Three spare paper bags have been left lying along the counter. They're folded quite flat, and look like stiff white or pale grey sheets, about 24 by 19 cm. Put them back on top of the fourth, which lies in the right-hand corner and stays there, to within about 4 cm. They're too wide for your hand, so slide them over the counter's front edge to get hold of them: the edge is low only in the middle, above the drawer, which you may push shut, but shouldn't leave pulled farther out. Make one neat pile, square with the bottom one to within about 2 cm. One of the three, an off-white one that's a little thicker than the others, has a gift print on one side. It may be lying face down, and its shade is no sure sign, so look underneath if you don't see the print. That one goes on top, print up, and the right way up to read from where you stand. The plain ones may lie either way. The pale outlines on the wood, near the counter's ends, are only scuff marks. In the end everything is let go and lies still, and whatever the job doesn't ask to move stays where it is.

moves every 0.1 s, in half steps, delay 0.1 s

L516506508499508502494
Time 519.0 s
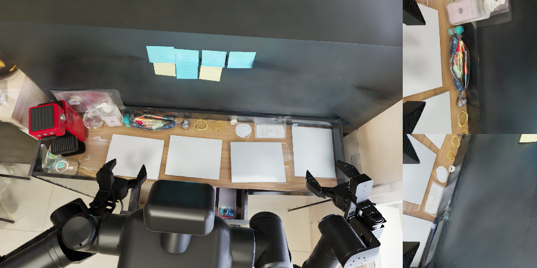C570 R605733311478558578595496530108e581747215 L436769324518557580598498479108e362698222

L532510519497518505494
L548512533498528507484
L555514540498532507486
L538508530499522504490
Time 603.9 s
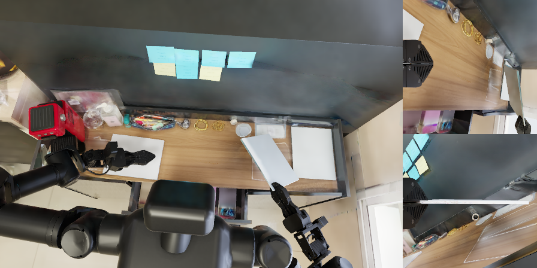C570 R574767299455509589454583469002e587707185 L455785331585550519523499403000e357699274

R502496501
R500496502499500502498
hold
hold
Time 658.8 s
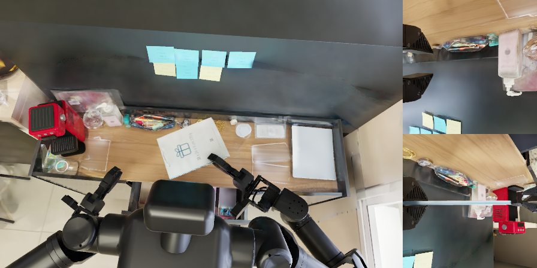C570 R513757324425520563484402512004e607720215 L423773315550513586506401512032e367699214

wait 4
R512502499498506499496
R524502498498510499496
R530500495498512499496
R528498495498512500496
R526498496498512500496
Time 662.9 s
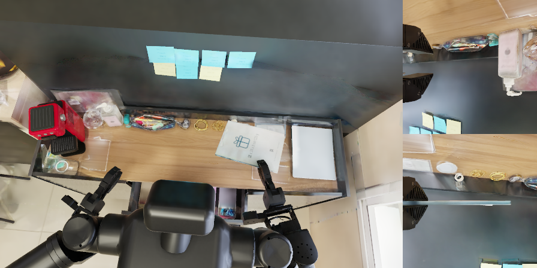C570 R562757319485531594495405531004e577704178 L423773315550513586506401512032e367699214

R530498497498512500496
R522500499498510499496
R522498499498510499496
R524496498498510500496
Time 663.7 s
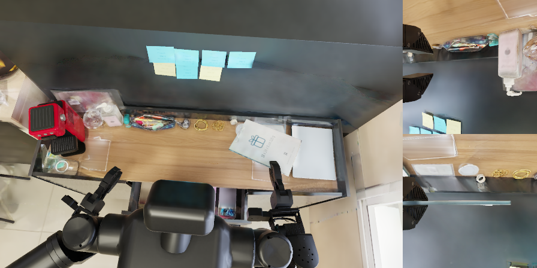C570 R574756318500534594500406534004e573702176 L423773315550513586506401512032e367699214

R526498498498510499496
R518498498498506500496
R516494500498506500496e509490502
R525494500498508500496e511490501
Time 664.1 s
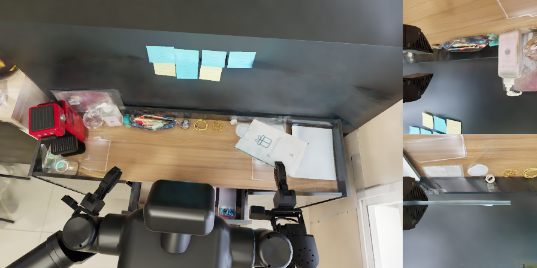C570 R579756317506535593502406535004e572701176 L423773315550513586506401512032e367699214

R525496500496508501496
R527496500496508501496
R527492501498508500496
R531492500498510500496
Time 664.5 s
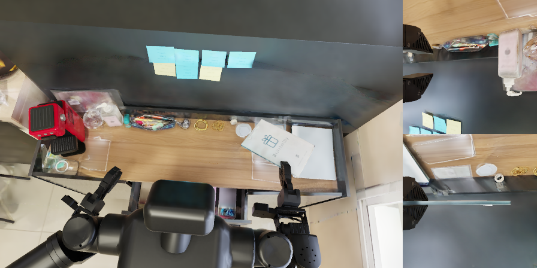C570 R584755317511538592505407537004e573700176 L423773315550513586506401512032e367699214

R531492500498510500496
R527492501498508500496e509494502
R527492501498508500496e511492503
R523494500498506499496
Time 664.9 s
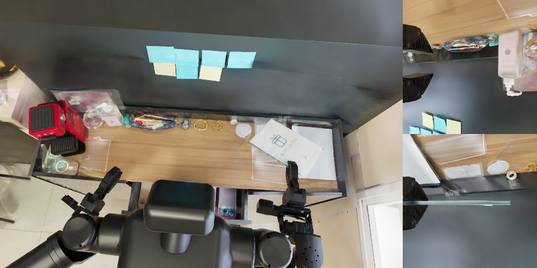C570 R590754317517539590508408538004e573701176 L423773315550513586506401512032e367699214

R525494500496508501496
R527494501496508501496
R530490503498508500496
R529492501498508500496
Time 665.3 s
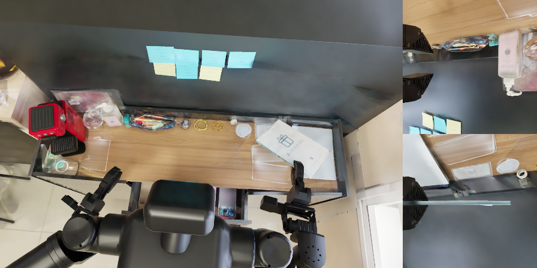C570 R596754317522542588511409540004e574701176 L423773315550513586506401512032e367699214

R527490501498508500496
R527492501498510500496
R527492501498510500496
R527492501498508500496e512504505
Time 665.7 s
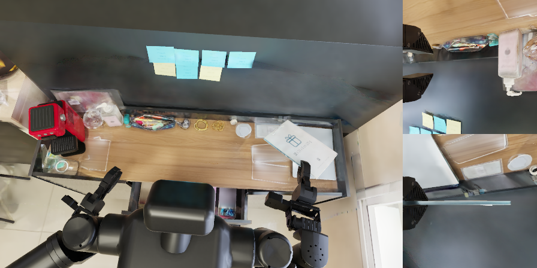C570 R602753317528544585514410541004e575703177 L423773315550513586506401512032e367699214

R528490503498508500496e512504505
R528492503498508500496
R526492504498508500496
R527492501498508500496
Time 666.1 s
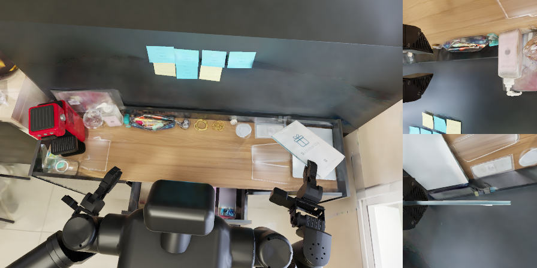C570 R608752316533546583518411542004e576705178 L423773315550513586506401512032e367699214

R526490504498508500496
R523492502498508499496
R522494505500510500496
R524498506502514500496
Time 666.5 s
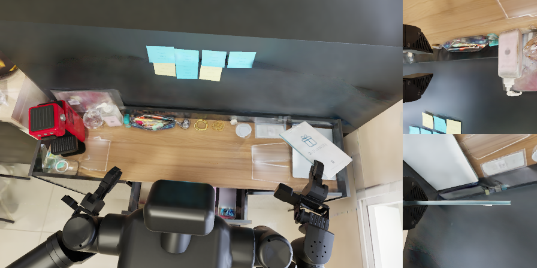C570 R614751316539547579521412542004e578707180 L423773315550513586506401512032e367699214

R523500509502516500496
R519500510500514502496
R509498510500508502496
R501506514506514499496e507552529
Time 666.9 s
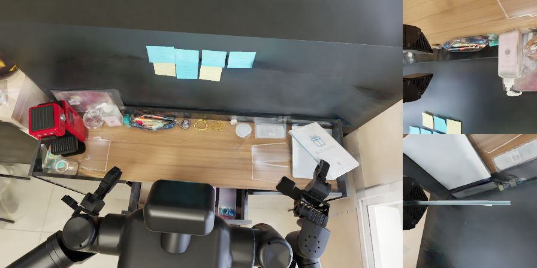C570 R620751317548547574526412539004e581716185 L423773315550513586506401512032e367699214

R496518516509522496496e510580547
R484526520508518500496
R479528522509516502496
R482524519510518500496
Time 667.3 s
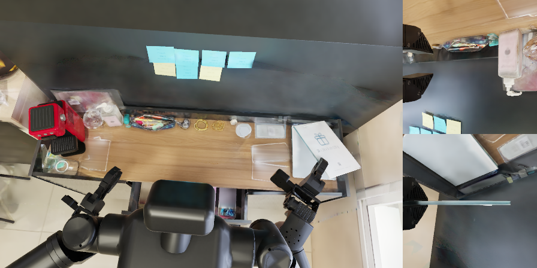C570 R621754319560541569527409531004e583727192 L423773315550513586506401512032e367699214

R478528520510518500496
R482522517506512500496
R484524516506514500496
R489522515510518498496
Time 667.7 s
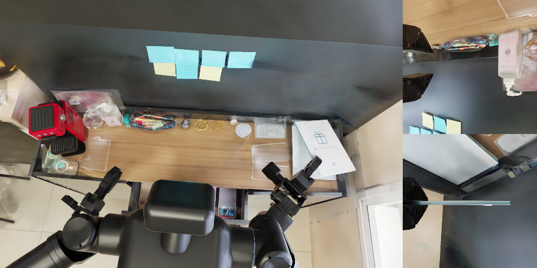C570 R618758321569536563529407522004e579740202 L423773315550513586506401512032e367699214

R484528518510518500496e423568548
R489520513508516498496e435550535
R488522511508516498496
R489522513510518498496
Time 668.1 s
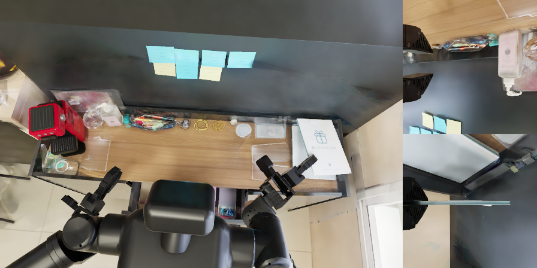C570 R616762324577530556529405512004e567752211 L423773315550513586506401512032e367699214

R485526516510520498496
R489518513506516499496
R492522510504510501496
R498524507504510499496
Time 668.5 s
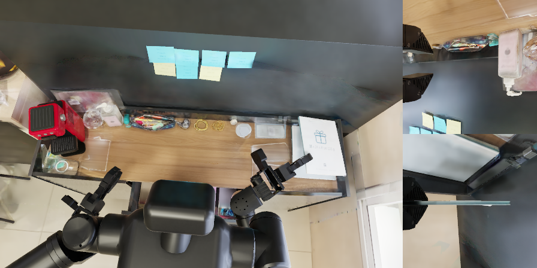C570 R614766326584526548528404503004e557758220 L423773315550513586506401512032e367699214

R495530505504510499496
R493530506504508499496e485510524
R495530505504508499496e489508521
R499528504
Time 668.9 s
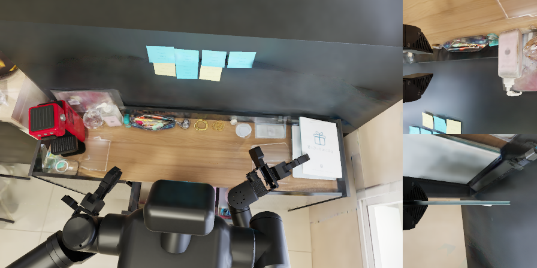C570 R613772327587523543526404498004e553760224 L423773315550513586506401512032e367699214

R500530502
R504530499
R505532497
R507532496e508498498
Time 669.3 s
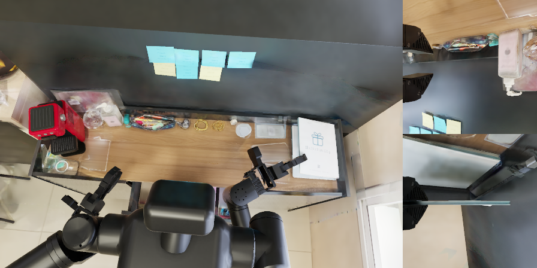C570 R613777328587523543526404497004e551760225 L423773315550513586506401512032e367699214

R507532496e513498501
R506528500
R504516501
R509514502
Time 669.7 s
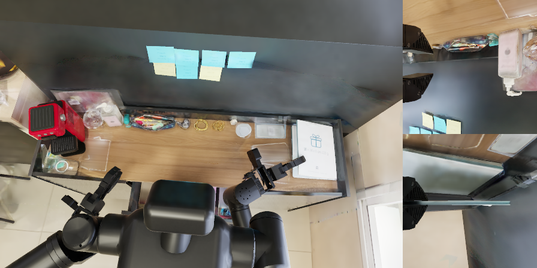C570 R614783328587523543526404497004e552760225 L423773315550513586506401512032e367699214

R514518507e516500508
R518524508e521502511
R514508507
R512510507493498504514
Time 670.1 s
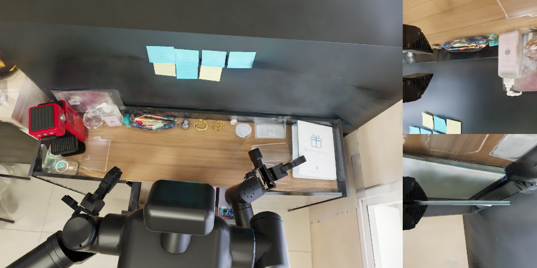C570 R616787329587523543527404497004e555760227 L423773315550513586506401512032e367699214

R513516509486498510500
R510512508477496514512
R503508505471494517505
R500502510474494521513
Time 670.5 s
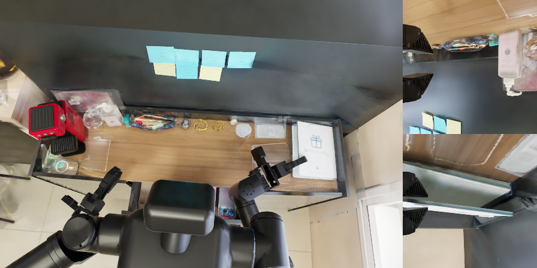C570 R618791329584538539537408511016e563760231 L423773315550513586506401512032e367699214

R499504513480496526512e538492530
R503514505481498532522
R512512505485500531516
R509500504489500523519e504498507
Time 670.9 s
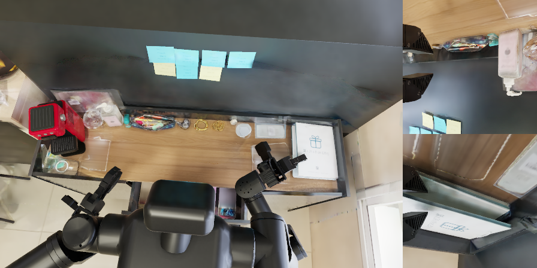C570 R617795330572561534555421526033e573758237 L423773315550513586506401512032e367699214

R500494502493500520512e484508500
R486492487495502514507
R478482485
R469484485e448516482
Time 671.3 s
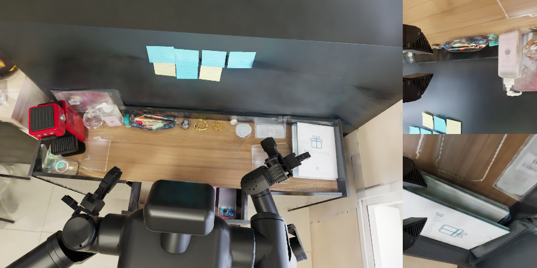C570 R616793330565570530563429530048e572758237 L423773315550513586506401512032e367699214

R467486484e439518480
R466462478
R464434478
R469428485
